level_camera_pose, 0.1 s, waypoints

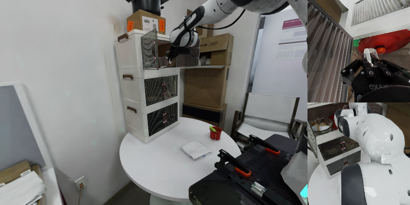R 144 -53 1068, -26 66 71, -93 2 -37, 21. Camera 594, -2 30 96, 100 6 0
R536487517474566571407502463021

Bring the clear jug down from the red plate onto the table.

R542482504472567569408501462000
